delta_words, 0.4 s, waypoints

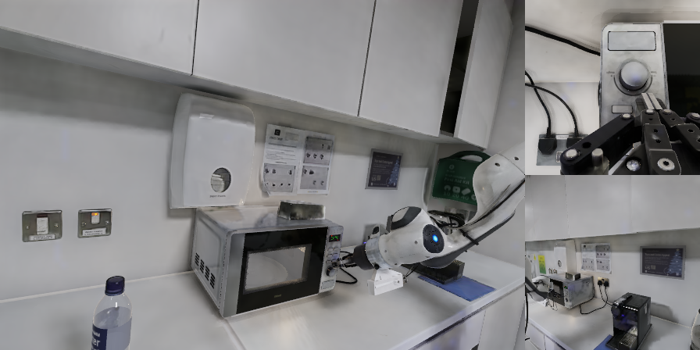R 289 355 850, -42 57 71, -86 1 -51, 0. Camera 483, 1 10 100, 99 -12 0

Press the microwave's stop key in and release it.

R left 11 down 3 away 4 tipnear 1 ccw 1 tipleft 1 open 1
